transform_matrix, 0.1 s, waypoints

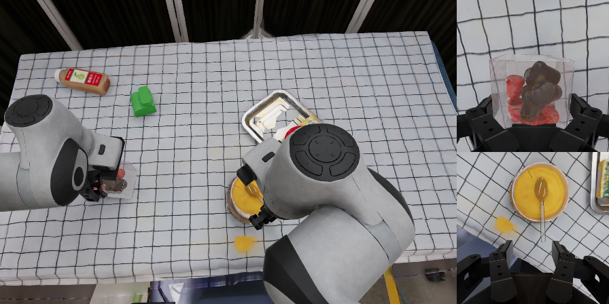R 272 -94 176, 1 1 -100, 58 -81 0, 50. L 389 308 62, -2 1 -100, -99 11 3, 85. Camera 158 4 779, 38 -1 -93, -3 -100 0
right matrix: 0.814 0.581 0.007 0.272 0.581 -0.814 0.006 -0.094 0.009 -0.001 -1.000 0.176; gripper: 0.050
left matrix: -0.106 -0.994 -0.024 0.389 -0.994 0.106 0.014 0.308 -0.011 0.026 -1.000 0.062; gripper: 0.085

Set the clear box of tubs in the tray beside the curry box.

right matrix: 0.815 0.579 -0.001 0.272 0.579 -0.815 -0.002 -0.094 -0.002 0.002 -1.000 0.176
left matrix: -0.114 -0.993 -0.007 0.386 -0.993 0.114 0.003 0.313 -0.003 0.007 -1.000 0.060
